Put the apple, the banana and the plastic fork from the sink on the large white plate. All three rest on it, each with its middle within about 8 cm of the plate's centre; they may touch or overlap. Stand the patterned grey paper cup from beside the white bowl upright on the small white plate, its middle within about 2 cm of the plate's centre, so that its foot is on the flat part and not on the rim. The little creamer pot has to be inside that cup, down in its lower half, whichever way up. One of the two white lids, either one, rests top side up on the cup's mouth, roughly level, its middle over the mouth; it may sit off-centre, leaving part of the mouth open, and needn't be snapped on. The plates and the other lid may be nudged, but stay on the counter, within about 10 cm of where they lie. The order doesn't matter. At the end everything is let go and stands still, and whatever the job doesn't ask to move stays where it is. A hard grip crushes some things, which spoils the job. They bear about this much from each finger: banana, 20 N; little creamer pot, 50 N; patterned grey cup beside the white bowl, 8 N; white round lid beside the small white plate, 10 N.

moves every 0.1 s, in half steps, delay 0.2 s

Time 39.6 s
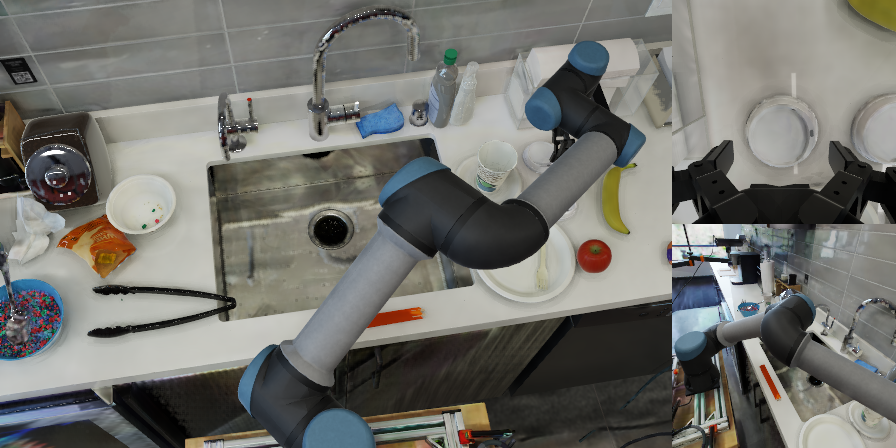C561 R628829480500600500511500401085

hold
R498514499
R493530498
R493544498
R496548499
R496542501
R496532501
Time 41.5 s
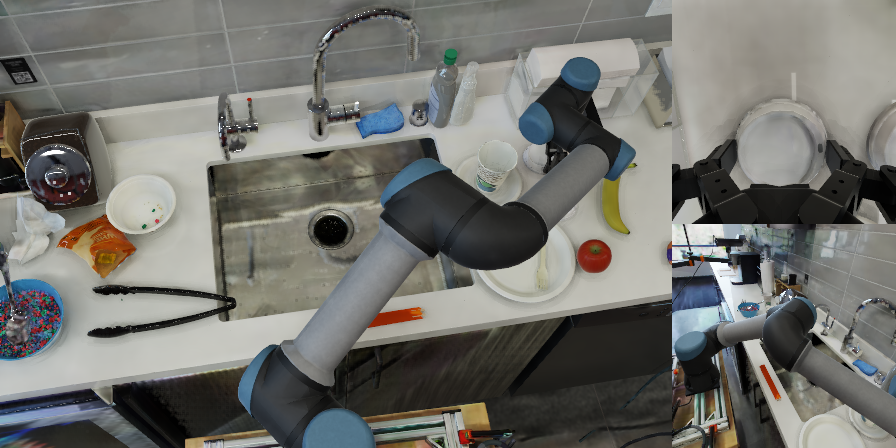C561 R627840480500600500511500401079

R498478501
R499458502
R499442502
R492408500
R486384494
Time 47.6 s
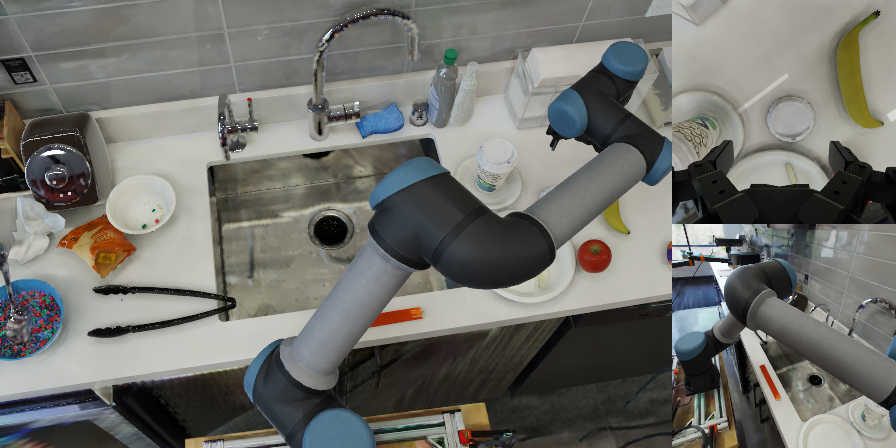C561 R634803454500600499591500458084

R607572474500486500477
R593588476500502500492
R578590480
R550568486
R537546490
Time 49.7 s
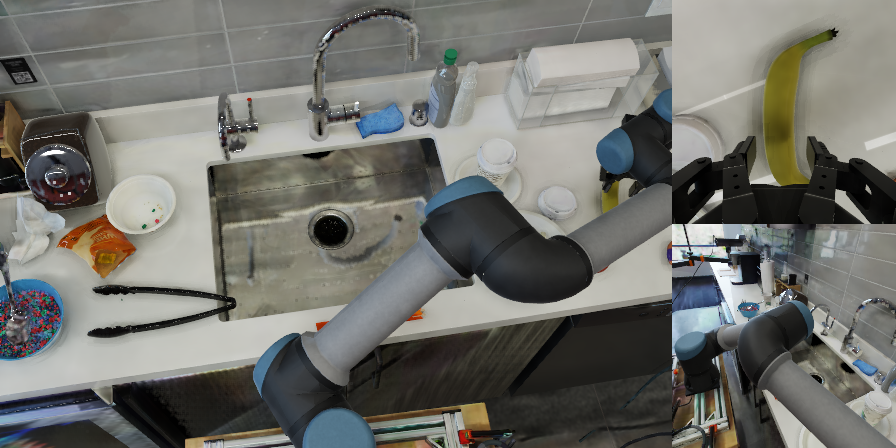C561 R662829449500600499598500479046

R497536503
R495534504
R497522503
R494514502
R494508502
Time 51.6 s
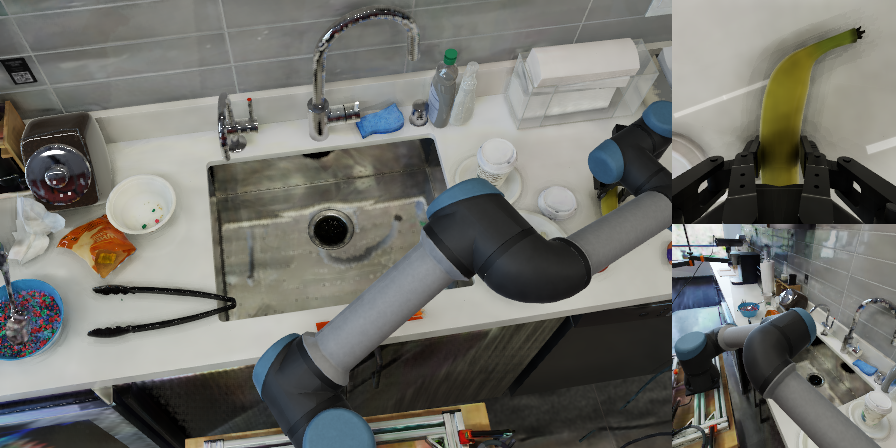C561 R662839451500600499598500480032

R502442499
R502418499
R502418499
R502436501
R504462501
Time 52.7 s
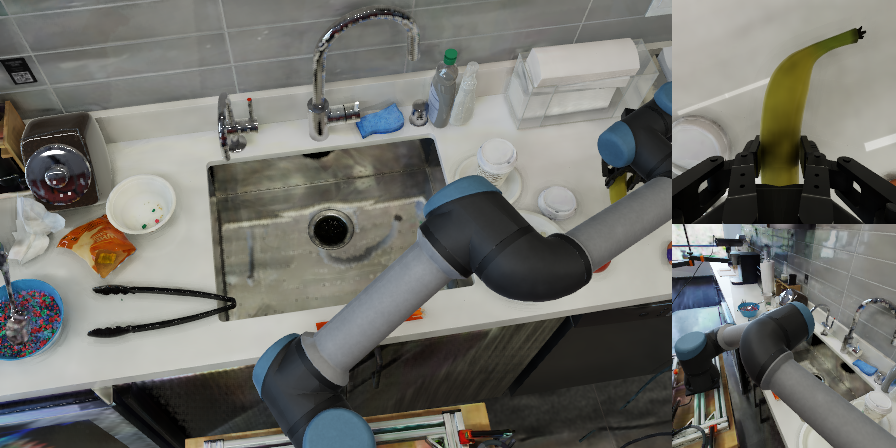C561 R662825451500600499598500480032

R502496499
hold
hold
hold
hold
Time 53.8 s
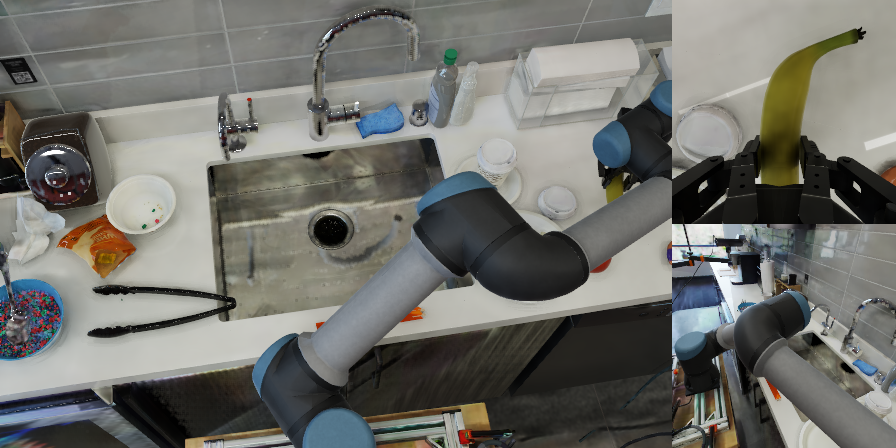C561 R653819446500600499598500480032

R363494433
R364496432500504500500
R363498433
R364500432
R367508436500502500500
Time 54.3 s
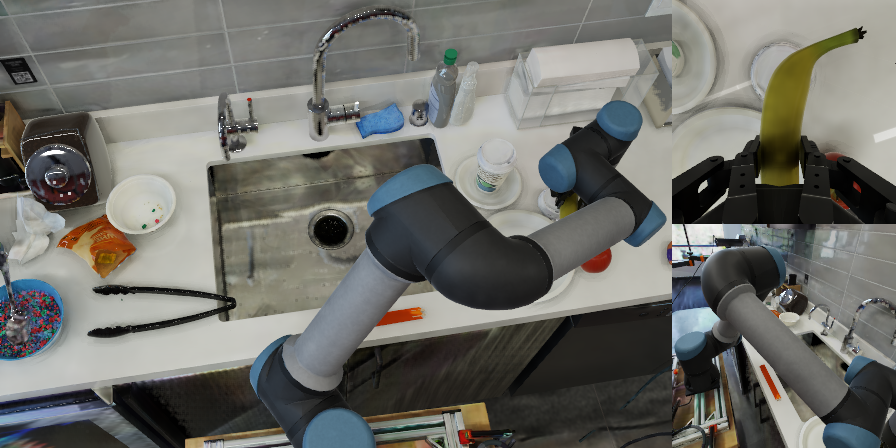C561 R626817432500600499598500479032

R372516438
R404552454
R436582470
R472590489
R486574496
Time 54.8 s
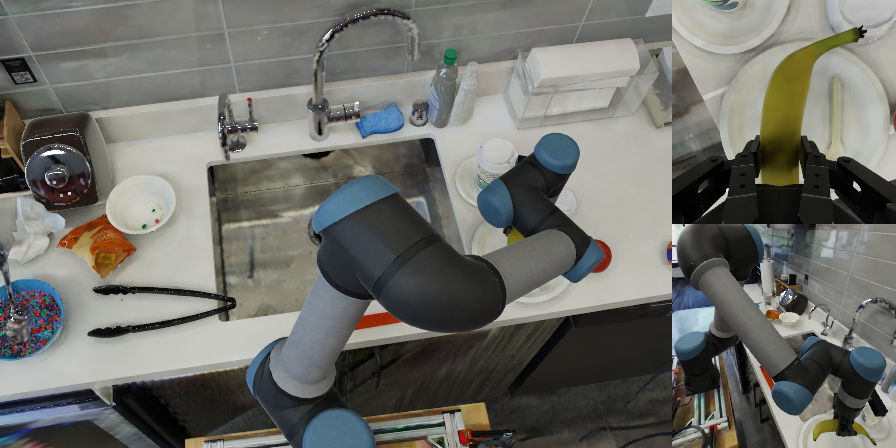C561 R599823418500600499597500477032

R498552501
R496540499
R496522501500502500513
R496512501500502500513
R496506501500500500512
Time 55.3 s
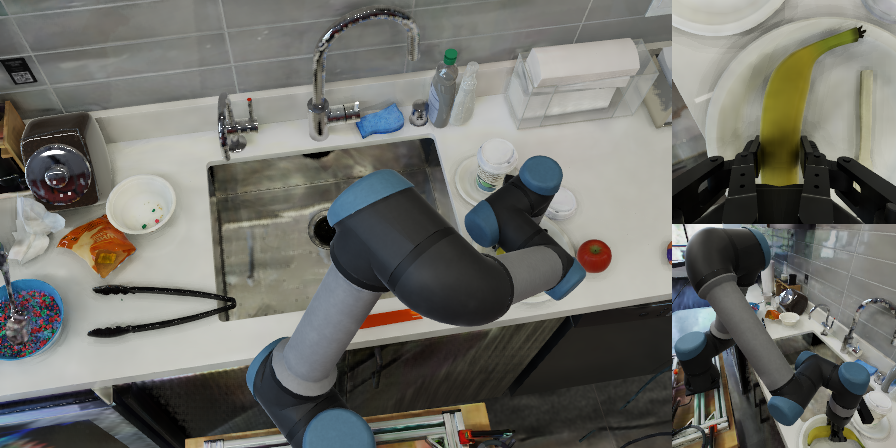C561 R597837417500600499597500477033

R496506499
R496506499
R498504501
hold
hold
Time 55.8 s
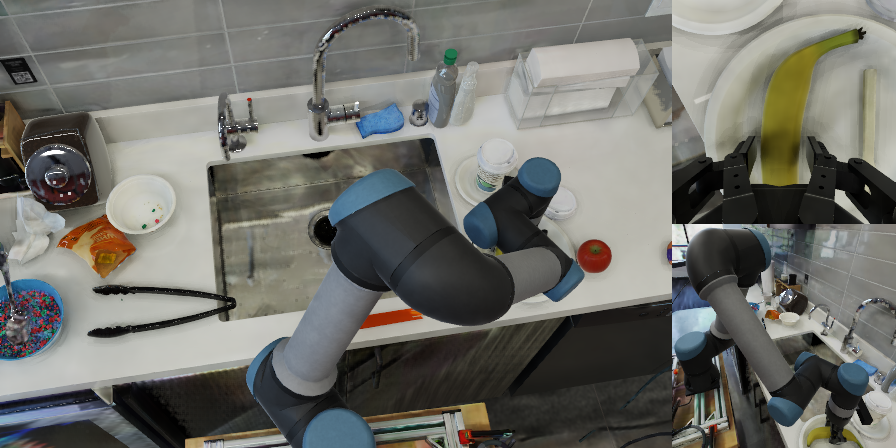C561 R597837417500600499597500477045

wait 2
R500486500
R500470500
R504434501
R511406501
R527406499500502500540
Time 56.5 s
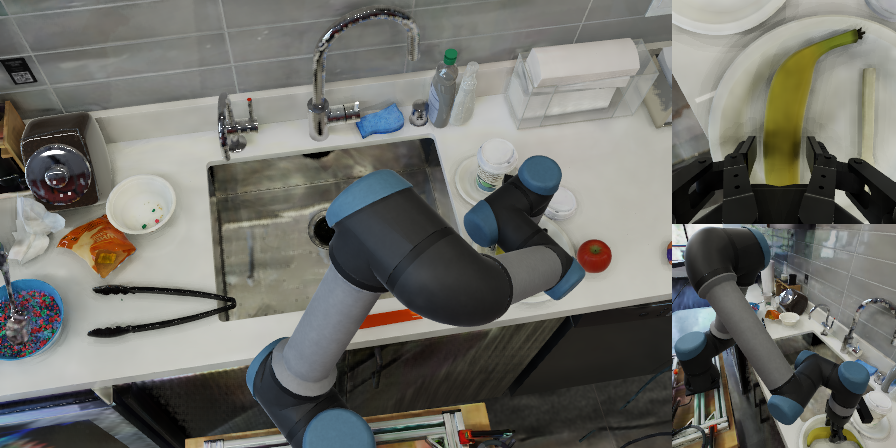C561 R597833417500600499597500477045

R540426495500506500540
R550456492501524498539
R552470494501540498527
R582486489501560498515
R610494485500570500500
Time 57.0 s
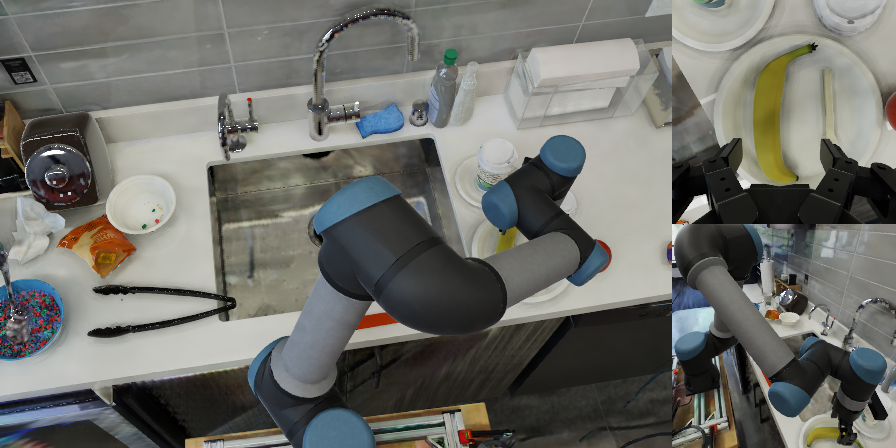C561 R603819416500600499595500469075

R633502479500578500500
R637504478500580500500
R631506479500574500500
R619506481500570500500
R585504486500550500500
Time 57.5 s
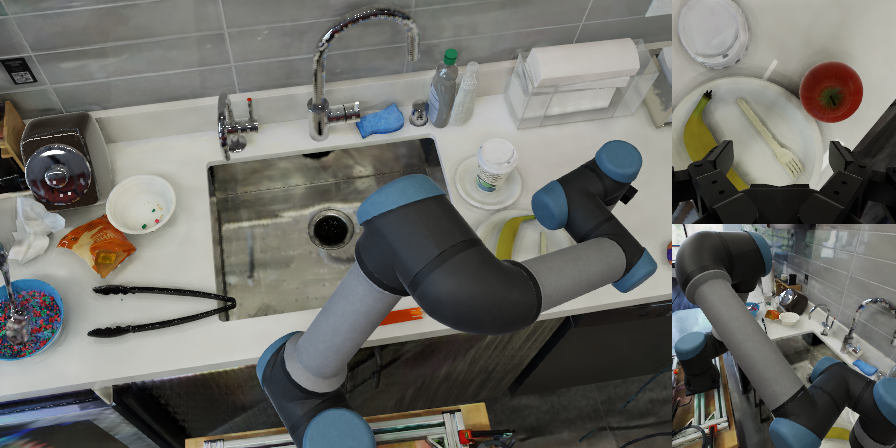C561 R631819412500600499558500419085

R559502489500534500500
R527500494500514500500
R513498494
R503498497
R503498497
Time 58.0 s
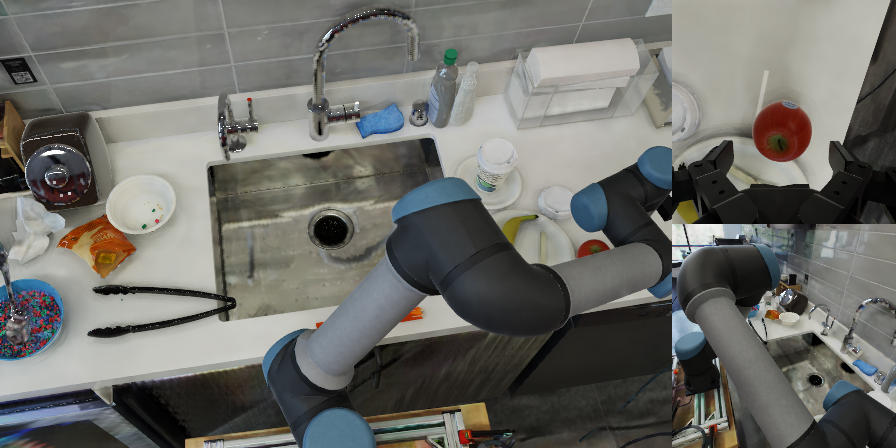C561 R643820411499600499537500407085

R503498497
R503496497
R503496497
hold
hold
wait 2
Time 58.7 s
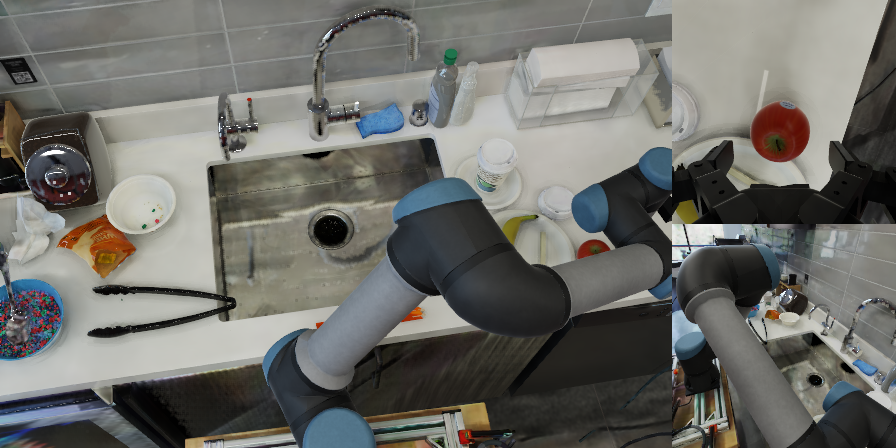C561 R644820410499600499536500407085

R498516501
R494532502
R494560502
R494578502
R494574500
R494556500
R494530502
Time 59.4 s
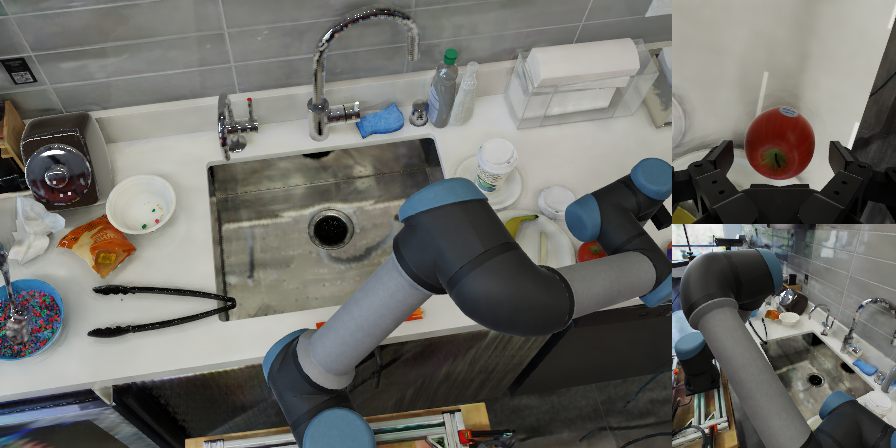C561 R644831410500600500536500407085

R496520501
R494510500
R494510502
R496508501
R496506501
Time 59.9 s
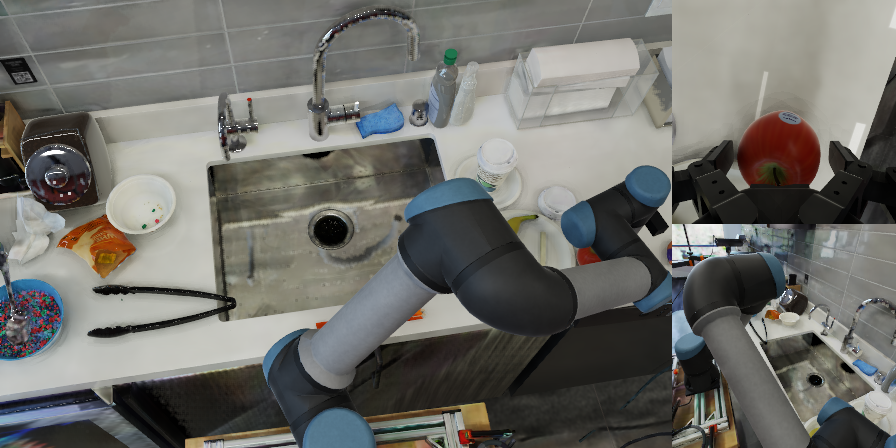C561 R644834410500600500536500407085

R498504501
R498504501
hold
hold
hold
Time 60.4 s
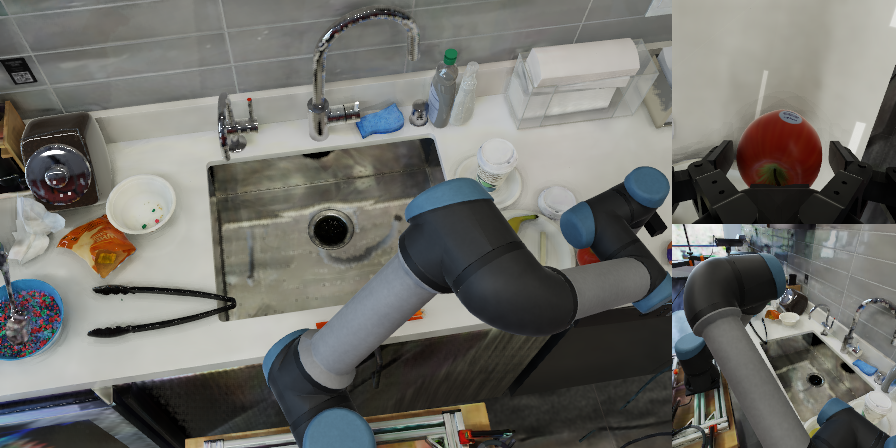C561 R643835410499600499536500407085

R498500501500498500460
R498500501500498500460
R500500500500500500460
R500500500500500500460
R500500500500500500460
R500500500500500500460
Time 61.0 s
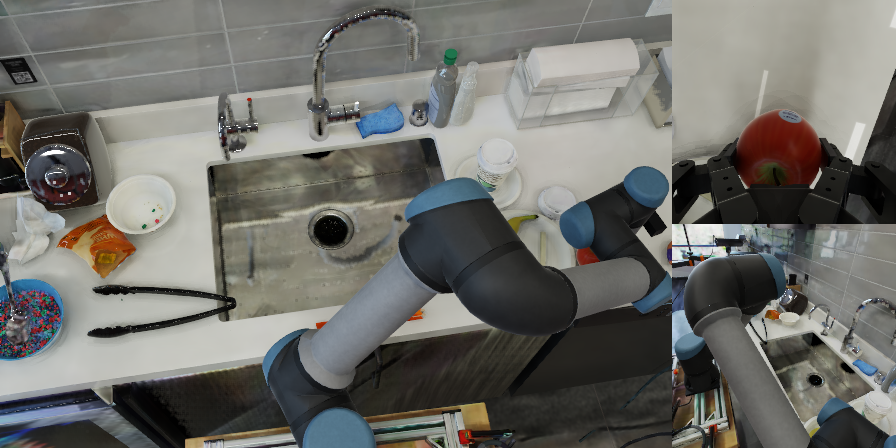C561 R643835410499600499537500407063

R500500500500500500460
hold
hold
hold
hold
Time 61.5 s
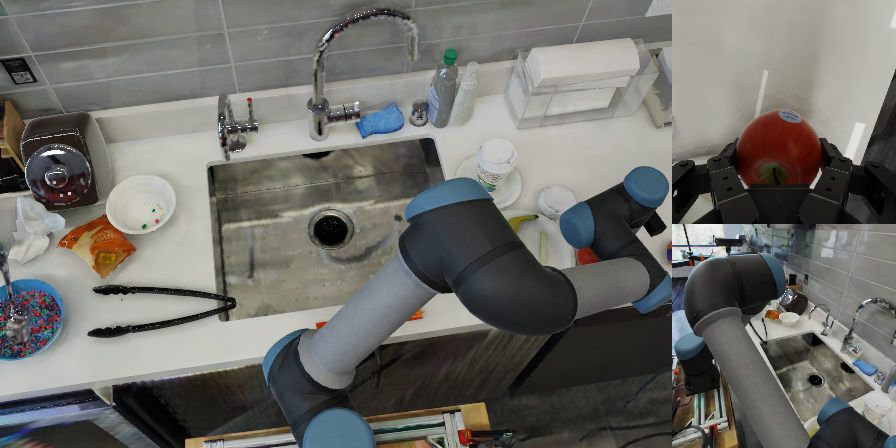C561 R643835410499600499537500407063

R500484500
R500468500
R490436501
R478416504
R464426506501514498490
R458452506501526498490
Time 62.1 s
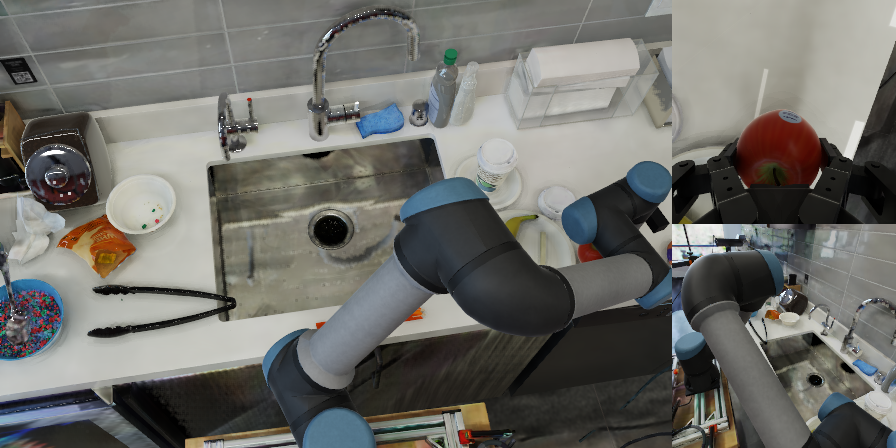C561 R642829410499600499537500407063

R426478509500548500490
R398486512500560500490
R375494515500568500490
R377496514501566498490
R407496510501548498490
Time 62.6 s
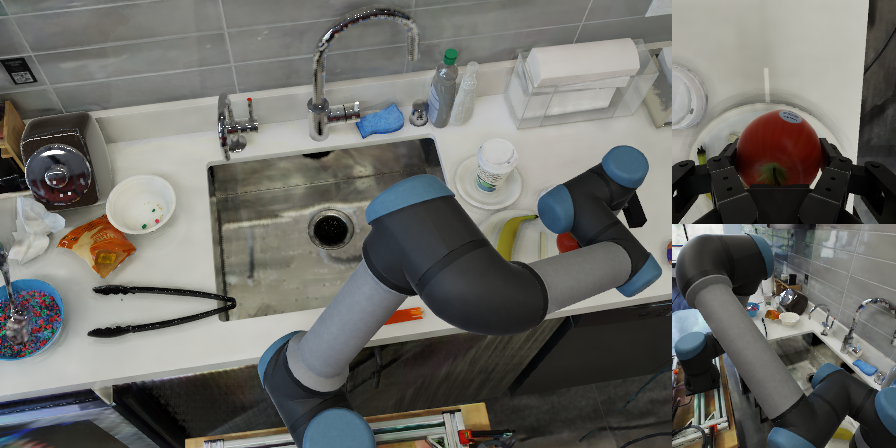C561 R623821412499600499501499400063

R440494507501532498490
R476494503500512500490
R490494503
R500496500
R501496502
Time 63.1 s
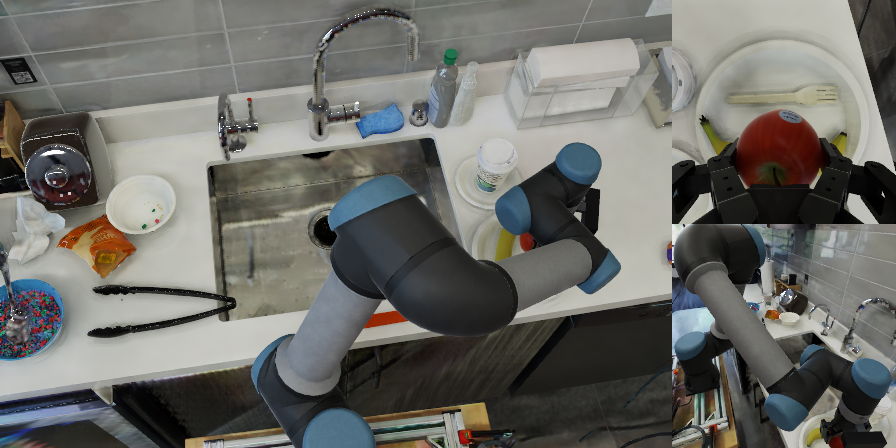C561 R609821414499600500477499403063

R502496501
R502496501
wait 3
R500514500
R499532498
R499554498
R499564498
R499558498
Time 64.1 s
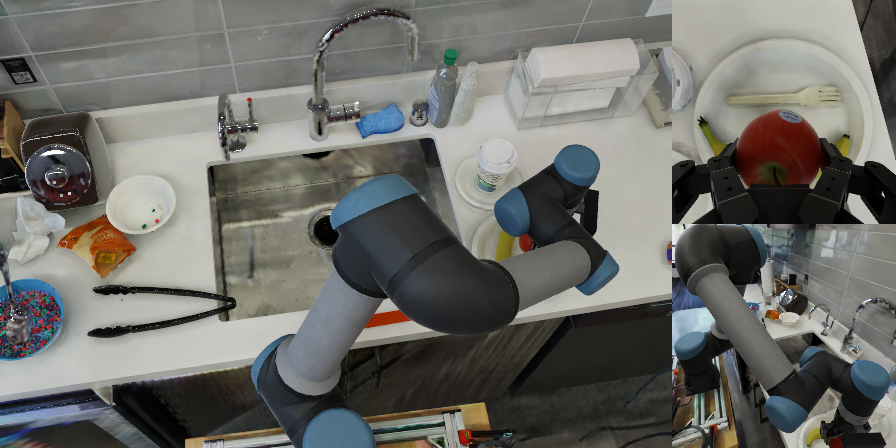C561 R609825414500600500477500403063

R499544496
R499524496500500500522
R499514496500502500522
R497508497498502501522
R497506497499500502515
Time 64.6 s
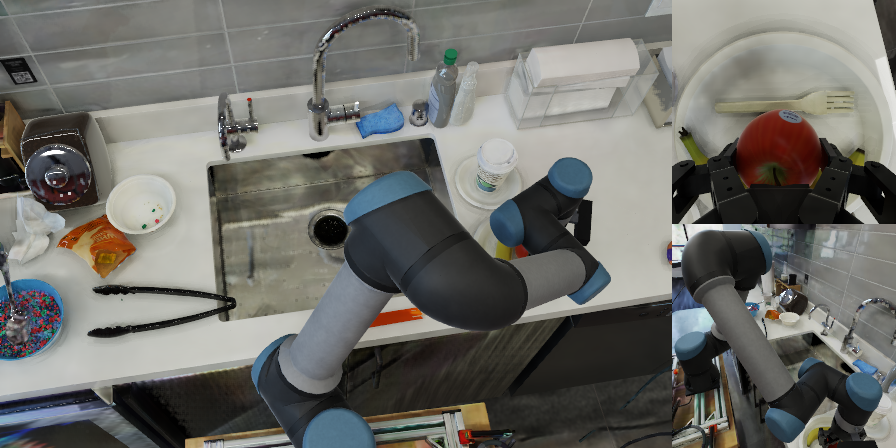C561 R609833414500600500477500403066

R497506497
R499506498
R499504498
hold
hold
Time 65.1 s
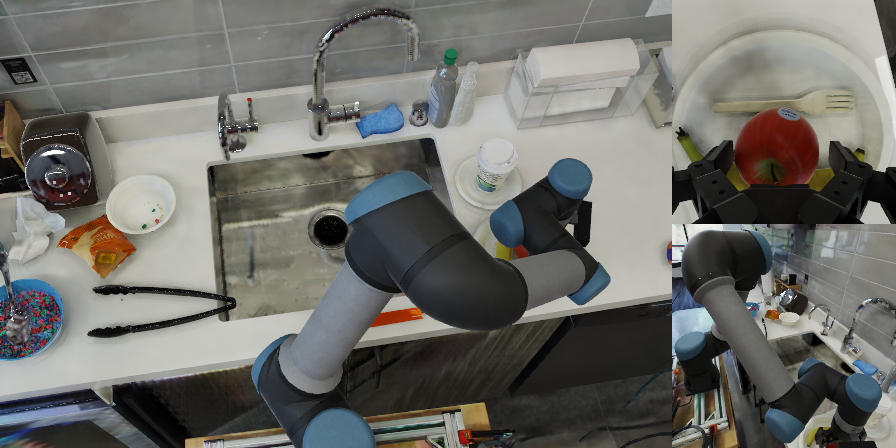C561 R609834414499600500477500403085

hold
R499486498
R500468500
R499424502
R500390506
R495378512501494498500
R490390517501488498500
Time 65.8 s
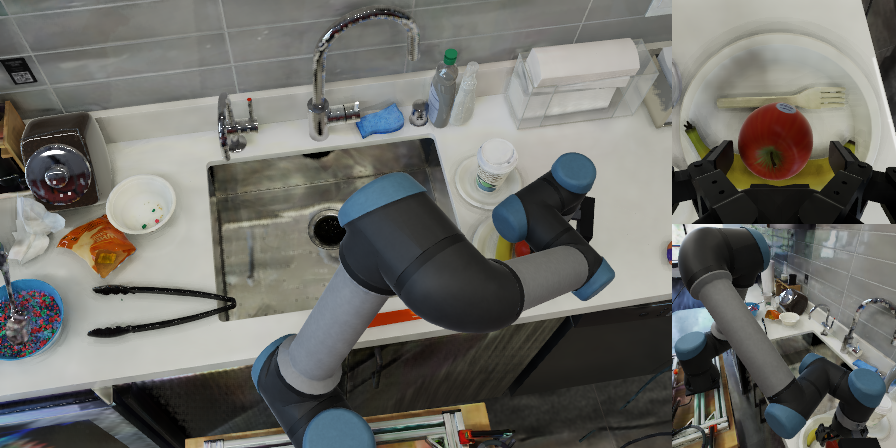C561 R609823414499600499477499403085

R481390528501460498500
R475384536500438500500
R469380544500424500500
R465380545500426500500
R473408537501446498500
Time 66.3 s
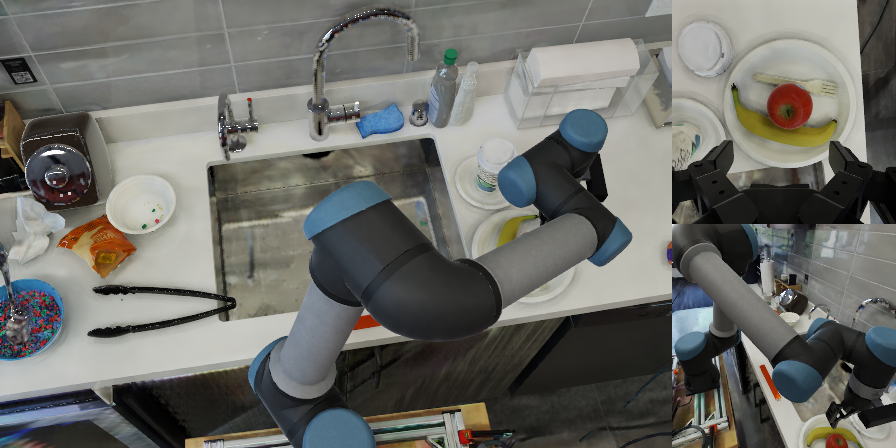C561 R605798420499600499510499400085

R480436526501464498500
R491470513501484498500
R496482507502492499500
R499492502
R499492502
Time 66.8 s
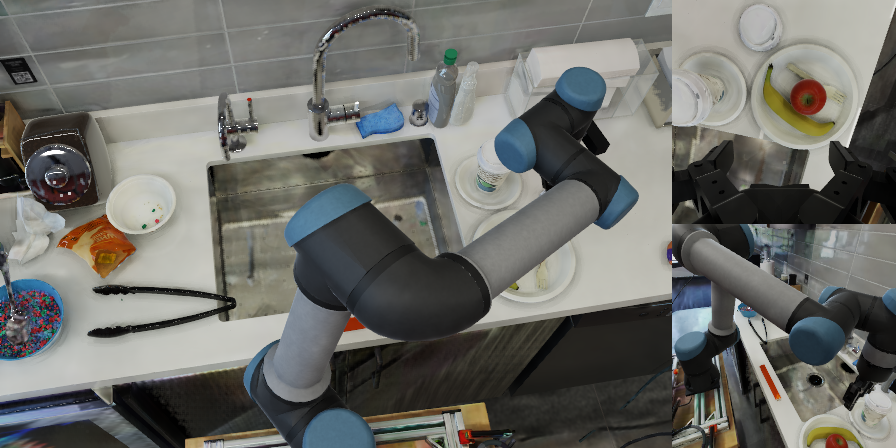C561 R601786425499600499536499407085

R498494501
R498494501
R498496501
hold
hold
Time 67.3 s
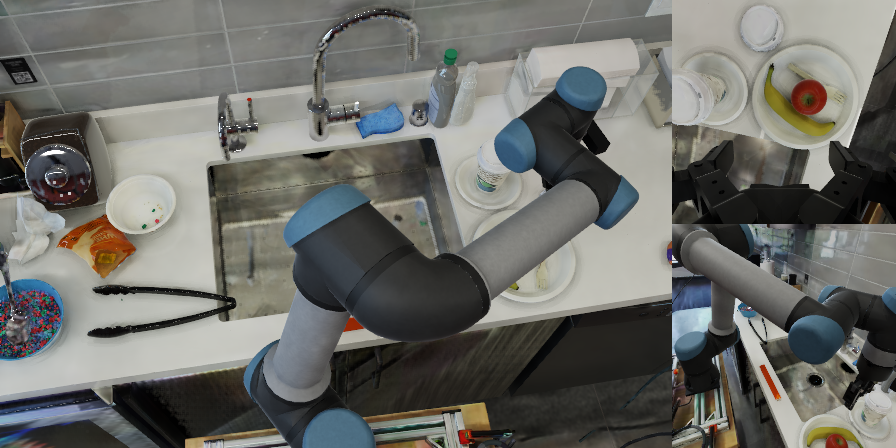C561 R601785425499600500537500407085

hold
hold
hold
hold
hold
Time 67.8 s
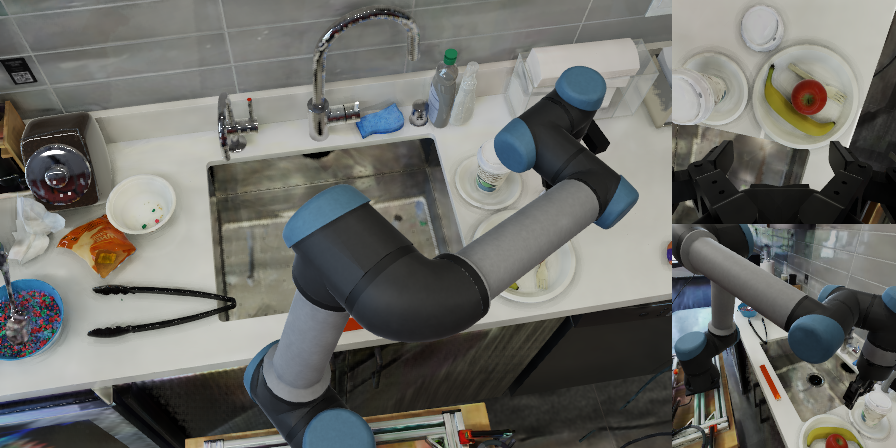C561 R601785425499600500537500407085

hold
hold
hold
hold
hold
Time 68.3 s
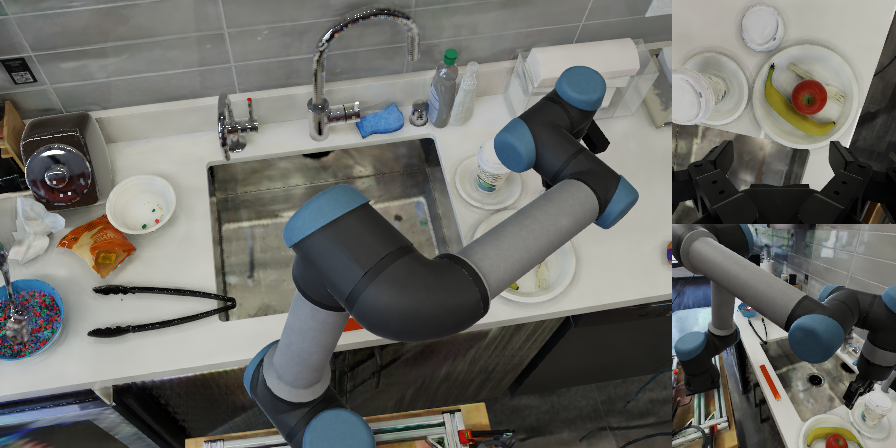C561 R601785425499600500537500407085

hold
hold
hold
hold
hold
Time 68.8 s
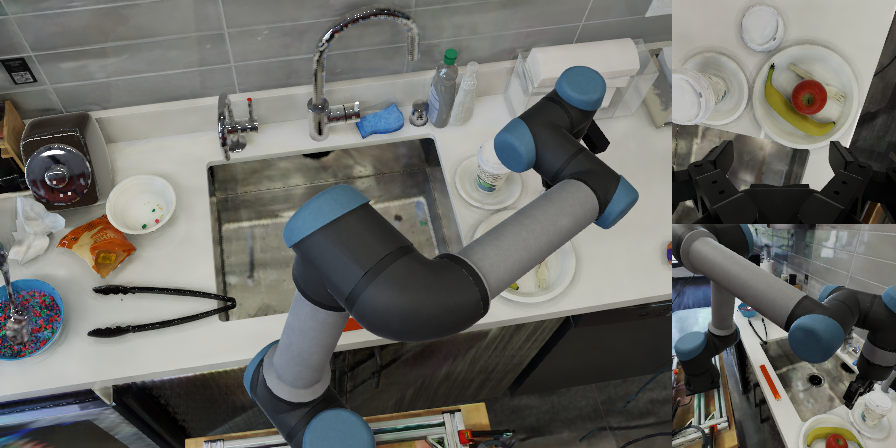C561 R601785425499600500537500407085

done
